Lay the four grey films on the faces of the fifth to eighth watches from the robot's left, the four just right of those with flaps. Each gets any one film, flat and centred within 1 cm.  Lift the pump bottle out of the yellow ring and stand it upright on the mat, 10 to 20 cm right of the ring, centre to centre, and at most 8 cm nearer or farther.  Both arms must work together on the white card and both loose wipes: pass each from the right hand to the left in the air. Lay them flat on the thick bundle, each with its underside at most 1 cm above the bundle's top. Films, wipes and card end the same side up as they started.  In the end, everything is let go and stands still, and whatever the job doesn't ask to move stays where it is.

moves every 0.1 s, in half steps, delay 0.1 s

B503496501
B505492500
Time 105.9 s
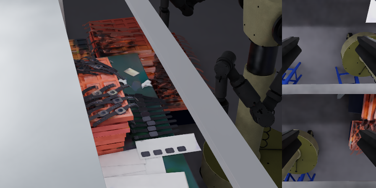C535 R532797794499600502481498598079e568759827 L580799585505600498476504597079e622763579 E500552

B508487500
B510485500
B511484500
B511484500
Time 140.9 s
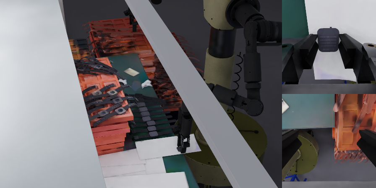C535 R488797836499600502480498598079e524759869 L547841619496600499476500597032e617767601 E500552

L500490500
L500480500
L496460509500504500500
L492442519
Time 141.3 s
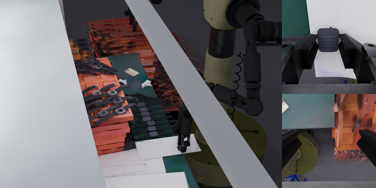C535 R488797836499600502480498598079e524759869 L547838619497600499476500597032e615766601 E500552

L468462558500506498500
L450488595500508498500
L442494610500508500500
L442496608500506500500
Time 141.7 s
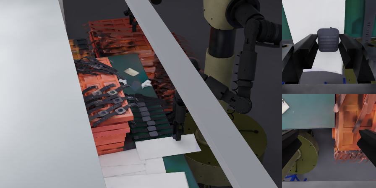C535 R487797836499600502480498598079e523759869 L539832636498600499480500598032e601768608 E500552

L442498610502508500500
L442496610502508500500
L442496610500506500500e424504587
L441496612500506500500e427498592
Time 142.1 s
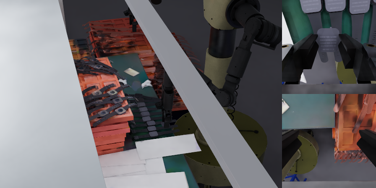C535 R487797836499600502480498598079e523759869 L528832656498600500485500599032e586769622 E500552

L444496610500508500500
L444496610500508498500
L441494612502506499500
L444496608500506500500
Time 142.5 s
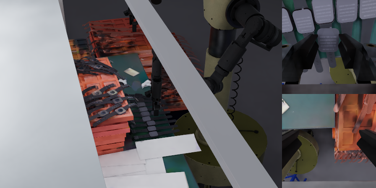C535 R487797836499600502480498598079e523759869 L517831679499600500489500599032e572766641 E500552

L444496608500506500500
L445496606500506500500
L451496595500506500500
L455494588502506500500
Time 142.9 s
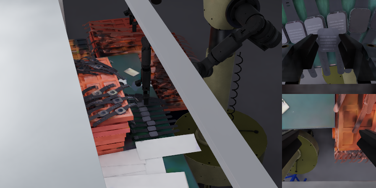C535 R487797836499600502480498598079e523759869 L504831704500600499494501600032e561756662 E500552

L470506561
L483518537
L492520517
L496516507
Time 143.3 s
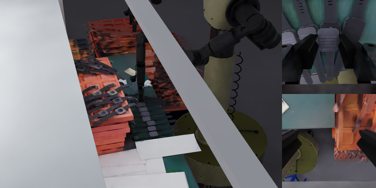C535 R487797836499600502480498598079e524759869 L499834713499600500495500600032e557749672 E500552

L500510502
hold
Le495492497
Le495492497
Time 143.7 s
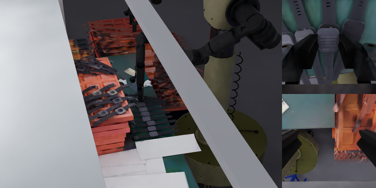C535 R487797836499600502480498598079e524759869 L499835713499600500496500600031e557749673 E500552

hold
hold
hold
hold
